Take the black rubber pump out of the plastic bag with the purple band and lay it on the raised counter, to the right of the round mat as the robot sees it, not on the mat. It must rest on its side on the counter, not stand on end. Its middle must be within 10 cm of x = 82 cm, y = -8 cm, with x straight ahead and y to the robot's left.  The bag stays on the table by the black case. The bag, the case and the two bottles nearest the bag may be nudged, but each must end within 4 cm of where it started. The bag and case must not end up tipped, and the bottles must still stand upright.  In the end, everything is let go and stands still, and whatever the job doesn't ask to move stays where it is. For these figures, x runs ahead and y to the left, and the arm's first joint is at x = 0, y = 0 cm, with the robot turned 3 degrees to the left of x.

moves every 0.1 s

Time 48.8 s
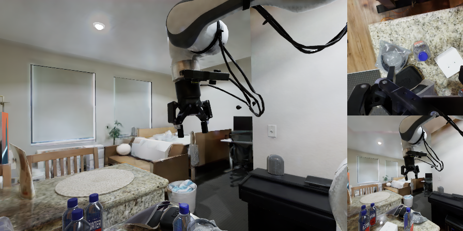C499 R516516376511599496416507447088e594451297

R495512507502496501460
R490524513505491502460
R481545525509484503460
R476562532512478503470
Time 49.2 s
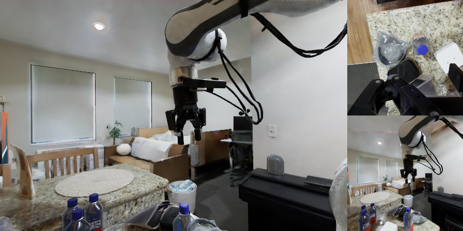C499 R512522381508600502420507441060e593451298

R473572536514474503480
R472576537515472503490
R471576537515472504500
R471574537515471504500
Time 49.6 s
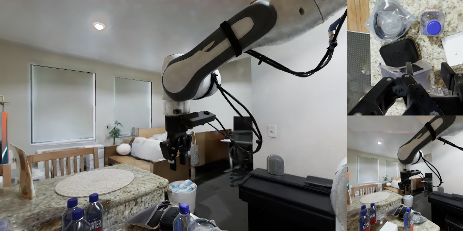C499 R502544393501598518437515424044e588449304

R471573537515471504500
R471573537514471504500
R475566535513474504500
R478559533511477503500
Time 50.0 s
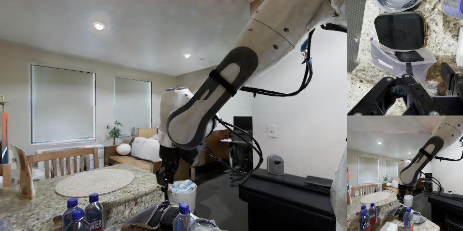C499 R493564403490594531458524413044e578448315

R484545526508483502500
R487533520506486502500
R492518513504491501500
R496507509503495501500
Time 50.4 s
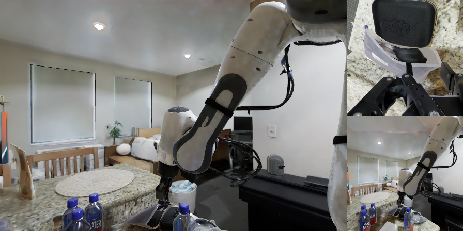C499 R490575408484593534469528409044e570449325

R498499507502497501500
R499496506
R499496505
R500497505
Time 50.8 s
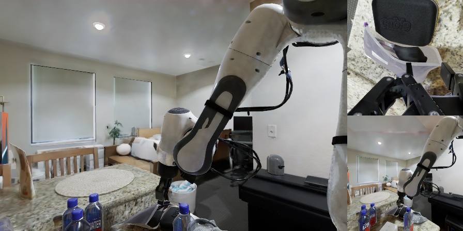C499 R489575408483592535469529409044e570449325

R501497505
R501498504
R501499502
hold
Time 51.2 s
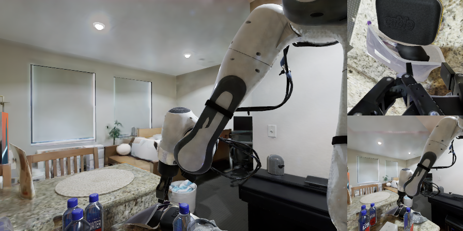C499 R489575409483592535470530409044e570449326

hold
hold
R500512499498493493500
R500524499495485487500
R500537498492477481500
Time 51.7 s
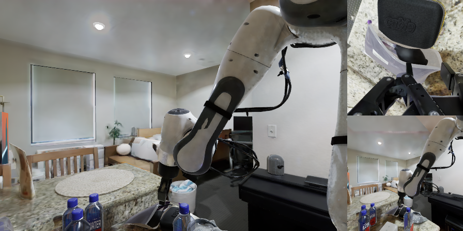C499 R490577409486593533481531407044e568450327

R497544498490472478500
R492546498489470478500
R489545498488470479500
R482536500492473485500
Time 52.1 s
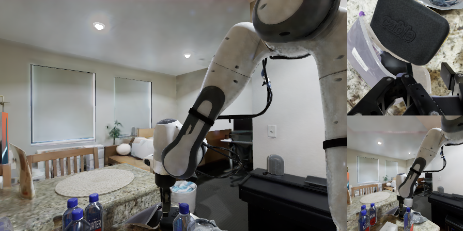C499 R491588410496597524512525404044e562453335

R475527502495476491500
R470516505500475497500
R468507507503473501500
R468503512507468502500
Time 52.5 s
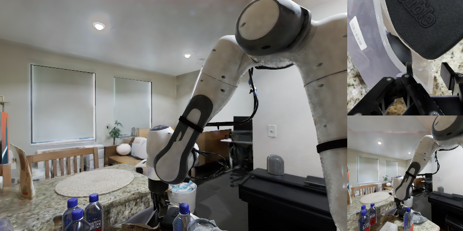C499 R483593412494597523542523412044e555457342

R470503515508464501500
R479510517508464499500
R487516519507467498500
R496519519504478498500
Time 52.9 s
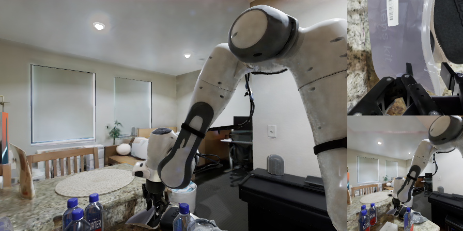C499 R478595418486595528569530434044e554459346

R501519518502488499500
R500514512500494500500
R497508506
R496505502
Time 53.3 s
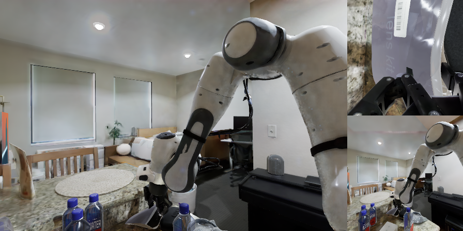C499 R480598422485595529575530441044e553461350

R496503498
R495503497
R496503497
R496503497
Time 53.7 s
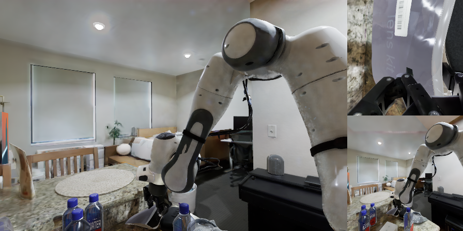C499 R479598422485595528575530441044e553461350

R497502498
R498501499
hold
hold
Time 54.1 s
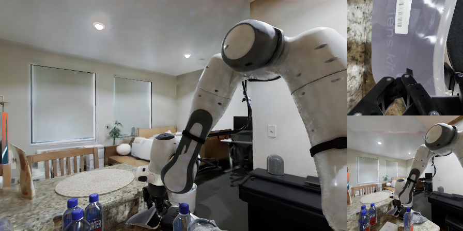C499 R479599422484595528575530441044e552462351

hold
R500502501
R500504501
R499507502
R499509503
R499511504
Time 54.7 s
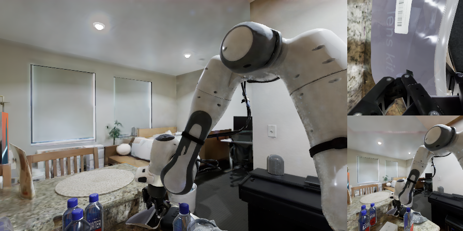C499 R478600422484595527575530441044e552463352

R500511505
R500510505
R500509505
R501507504
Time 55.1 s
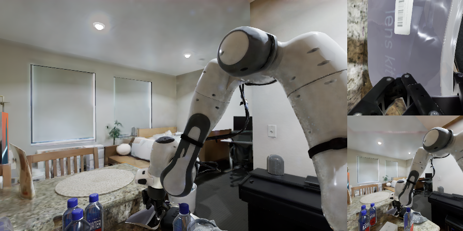C499 R477602423483595527575530441044e551464354

R501506503
R502505502
R502505502
R503504501
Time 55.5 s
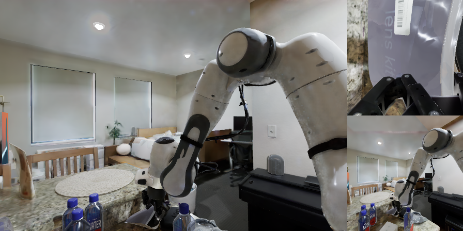C499 R477603423483595527575530441044e551464354

R503504501
R503504501
R502503500
R502503500
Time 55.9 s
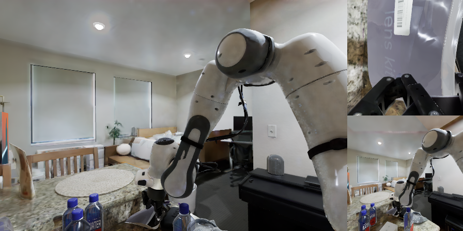C499 R477603423484595528575530441044e550464354

R502502500
R502502500
R502501499
R501501499
R501501499
R501501499
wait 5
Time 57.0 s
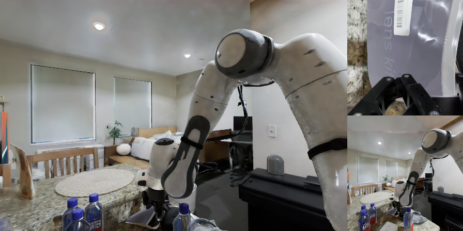C499 R478604424484595528575530441045e550465354

R501501499500501500460
R501501499500501500460
R501501499500500500460
R501501499500500500461
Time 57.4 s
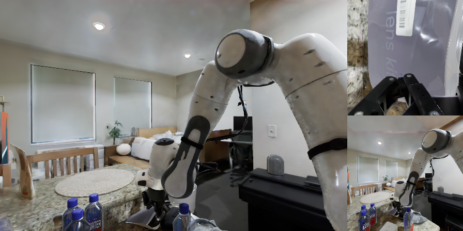C499 R478604424484595528574530440040e550465354

R501501499500500500461
R501501499500500500461
hold
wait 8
R500495499502500502490
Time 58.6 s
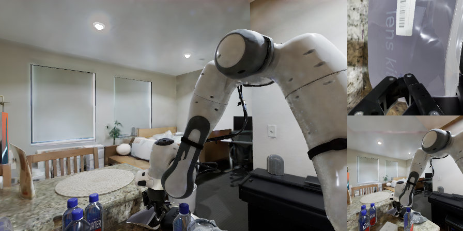C499 R478604424484595528574530440039e550465354

R500489500504500505490
R502482498503500504490
R503474496502500503490
R505465492499500501490
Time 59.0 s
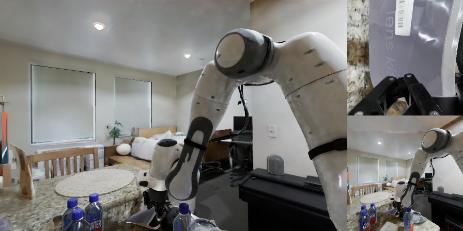C499 R478603423482594530573533441039e550464353

R507456489497500500490
R511450483495499499490
R515445479494498498490
R521445474493497498490
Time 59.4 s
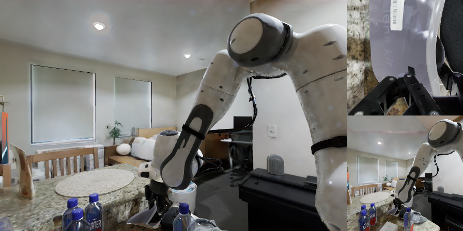C499 R480597420482595525572530437039e556460350

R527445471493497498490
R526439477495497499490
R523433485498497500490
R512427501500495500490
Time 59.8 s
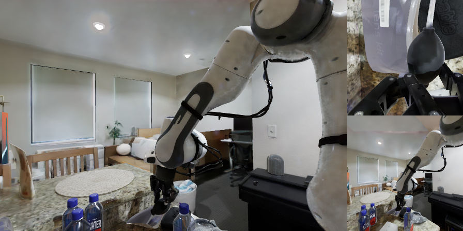C499 R486585414483597516572524435039e563453338

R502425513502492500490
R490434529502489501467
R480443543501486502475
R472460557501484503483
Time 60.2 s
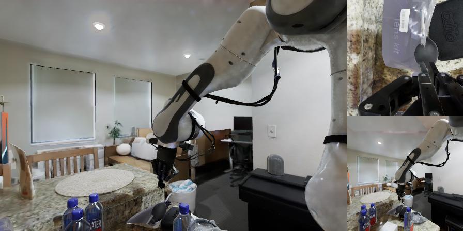C499 R487568420482597517576525440009e566451331

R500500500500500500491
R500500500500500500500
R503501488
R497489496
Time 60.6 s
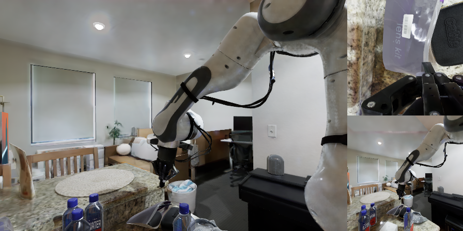C499 R487570424483597515578522442000e565452335

R495483500504499502500
R494482501504499502500
R494482500504499502500
R495483500503499501500
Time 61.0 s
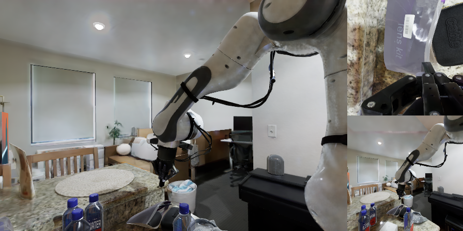C499 R487569424482597516578524442000e566451334

R496485499503499501500
R497489498
R499494498
R500499498
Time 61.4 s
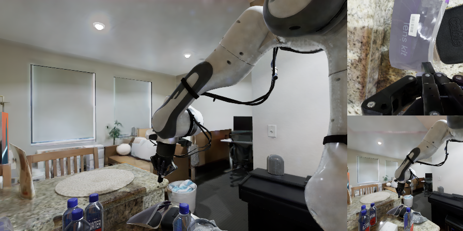C499 R486565424481597518578526443000e566451332

R501502499
R501503500
R501502501
hold
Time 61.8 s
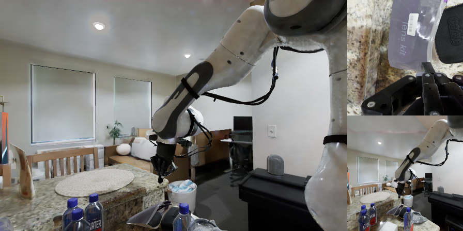C499 R486565423481597518578526443000e566451331

hold
hold
hold
hold
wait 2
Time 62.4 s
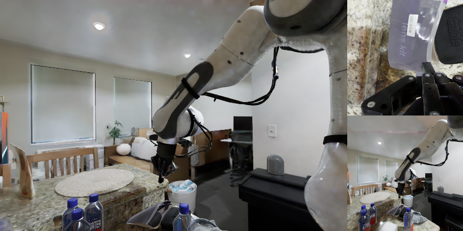C499 R486565424481597518578526443000e566451331

R499502498499505502540
R500502496499510503540
R501503491499520506540
R502503487499527509532
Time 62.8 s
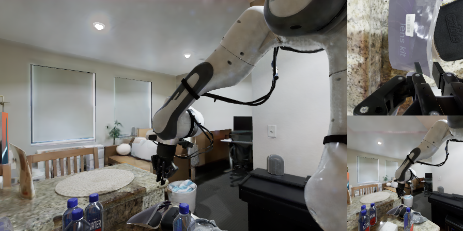C499 R486566423481597518573526436021e566451331

R504503484500531510523
R506501481500533511514
R507499480501534511505
R508498480501534511500
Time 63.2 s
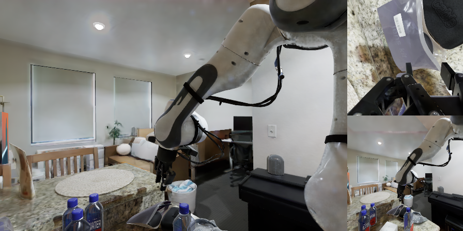C499 R486568420479595523546530416045e567450329

R508498481501533510500
R509498482501533510500
R510498483501534510500
R511498483502535510500
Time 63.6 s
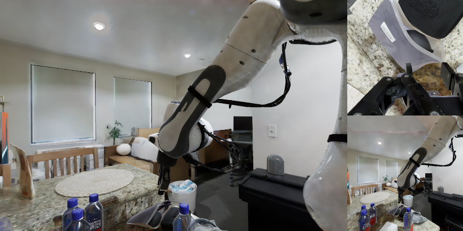C499 R487569414478593530507532405045e568449323

R511497485502531509500
R510497487502527508500
R509496490502521506500
R508495494502516505500
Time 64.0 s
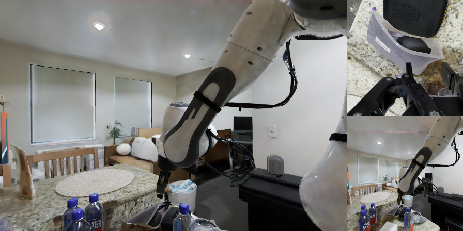C499 R488570410481592535479531407045e568449319

R506494497502510503500
R505494499503505502500
R504494500503502501500
R503494500503501501500
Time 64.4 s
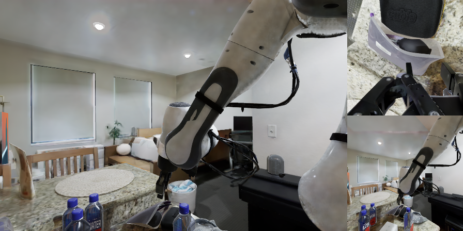C499 R489570409481591536473530409045e568449318

R503495500
R503495500
R502496500
R501498500
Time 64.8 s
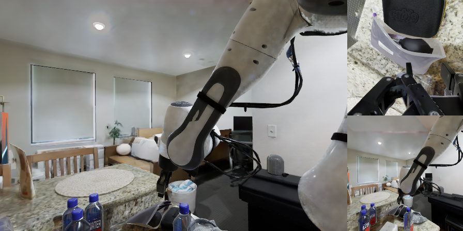C499 R489569409481591538472532409045e568449316

hold
hold
hold
hold
R500518500497492493500
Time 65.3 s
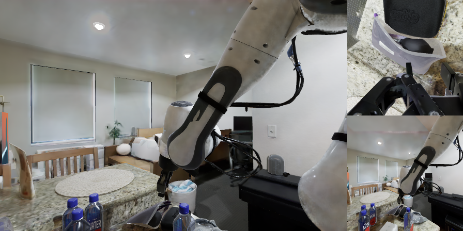C499 R490569409481590538473533409045e568449317

R500534500495484487500
R500551500491476481500
R497561503488471478500
R491561506487469479500
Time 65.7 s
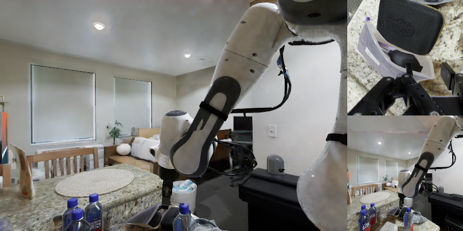C499 R492581407490594531499531405045e566450326

R487559508486468480500
R480546511490470486500
R475535515494473492500
R471521519499471497500
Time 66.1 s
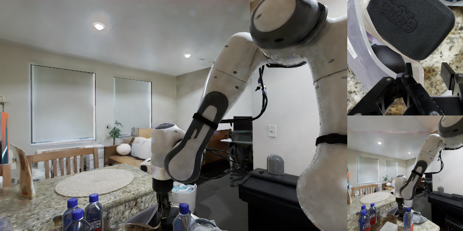C499 R488592408495597523526523406045e563454342

R470512521503469500500
R470508523506463500500
R471507525508458499500
R480514527508459497500
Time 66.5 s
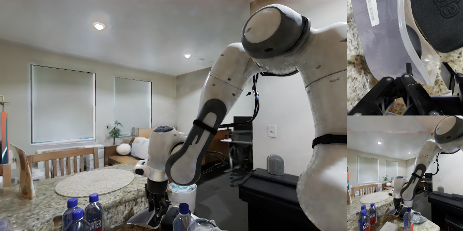C499 R480593413486595526560529425045e563458350

R489520529507462497500
R498524529504474497500
R504525528502485498500
R502519521500492499500
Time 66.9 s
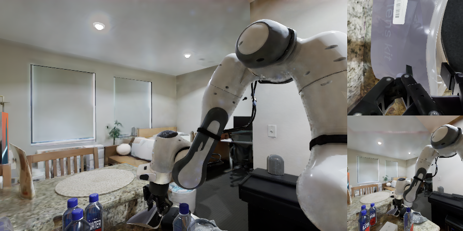C499 R479596419482594528576531443045e563461356

R499514514500495500500
R497509509500497500500
R497508507
R498507507
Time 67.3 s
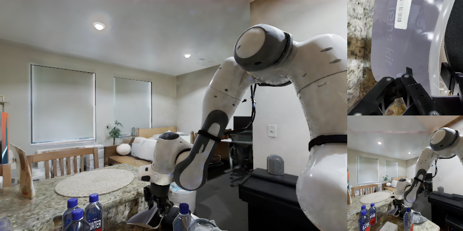C499 R480598420481594528577531445045e563462358

R498507507
R498507506
R498506504
R498505501
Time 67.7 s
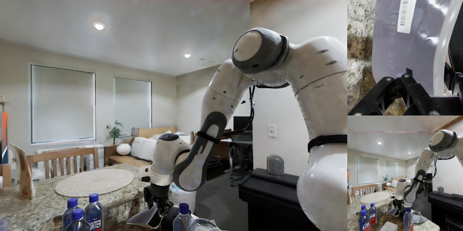C499 R479599422481594527578531446045e562463359

R499502500
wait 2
R501498500
R501498500
R501498500
R501498500
R501498500
R501498499
R501498499
R502500500
R502502501
R502505502
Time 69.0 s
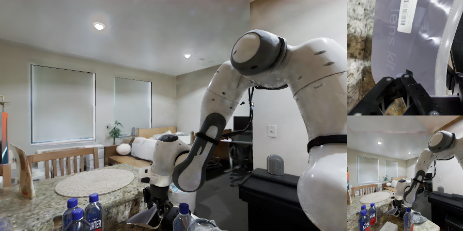C499 R479600422481594527578531446045e562464360

R501507503
R499509503
R498511502
R497512502
